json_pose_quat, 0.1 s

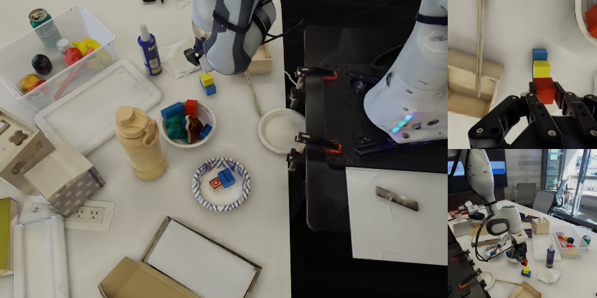R 455 -165 126, 7 -20 -98, 87 49 -4, 29. Camera 364 511 921, 3 -46 -89, -100 -8 0
{"arm": {"position": [0.455, -0.165, 0.126], "rotation": [0.082, 0.502, 0.858, -0.071], "gripper": 0.029}}

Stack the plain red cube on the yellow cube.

{"arm": {"position": [0.463, -0.166, 0.127], "rotation": [0.087, 0.504, 0.857, -0.072], "gripper": 0.000}}
